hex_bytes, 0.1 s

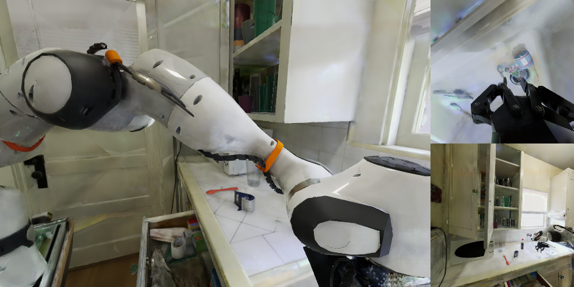R 273 410 210, 11 99 -1, 20 -1 98, 44. Camera 390, 0 20 98, 100 0 0

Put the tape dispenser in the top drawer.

8008047FF800800800826
